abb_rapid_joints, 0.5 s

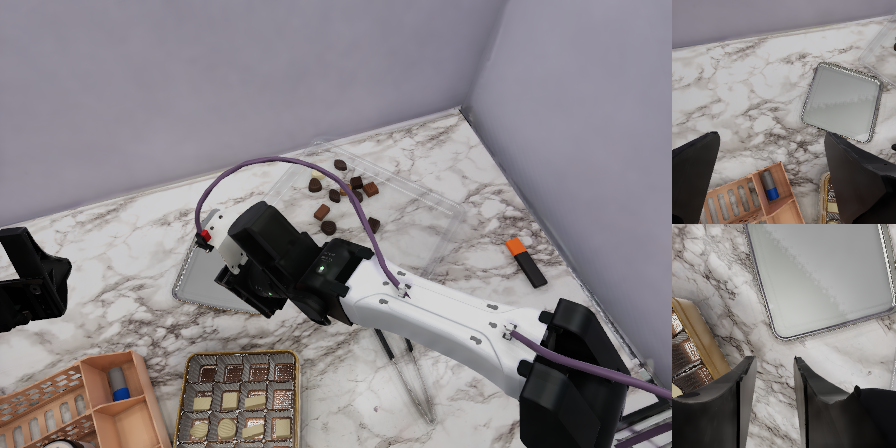R joints 38 116 95 -25 -5 -6, 419 21 136, 51 49 -71, 70 -71 1, 29. L joints -6 84 88 -29 5 2, 434 252 336, 89 -18 -42, -19 -98 1, 87. Camera 122 -9 765, 50 -18 -85, -33 -94 0
T_ROB_R: MoveAbsJ [37.5,115.8,95.0,-24.6,-4.5,-6.5], vmax, fine, tool0;
T_ROB_R: g_MoveTo 29.3;
T_ROB_L: MoveAbsJ [-6.2,84.5,88.4,-28.5,5.1,1.8], vmax, fine, tool0;
T_ROB_L: g_MoveTo 86.6;

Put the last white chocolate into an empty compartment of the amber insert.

T_ROB_R: MoveAbsJ [32.5,122.8,102.4,-21.4,-0.2,-3.0], vmax, fine, tool0;
T_ROB_R: g_MoveTo 28.8;
